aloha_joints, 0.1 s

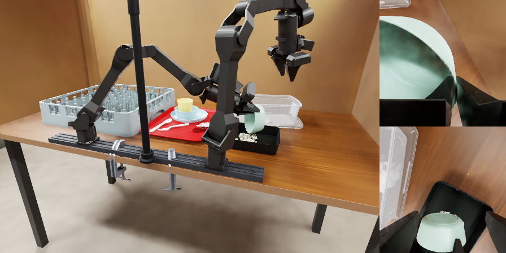R joints -34 93 104 -87 0 30, 266 -427 265, 20 -14 -97, -88 -46 -12, 63. L joints -70 127 88 17 -1 -51, 219 -340 139, 34 -86 -38, -48 -50 72, 2. Camera -638 -388 404, 88 31 -37, 34 -94 0
[-1.214, 2.214, 1.528, 0.296, -0.019, -0.894, 0.02, -0.585, 1.621, 1.813, -1.517, 0.002, 0.517, 0.73]

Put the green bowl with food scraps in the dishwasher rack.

[-1.212, 2.215, 1.729, -0.077, -0.014, -0.899, 0.00, -0.585, 1.621, 1.813, -1.517, 0.002, 0.517, 0.74]
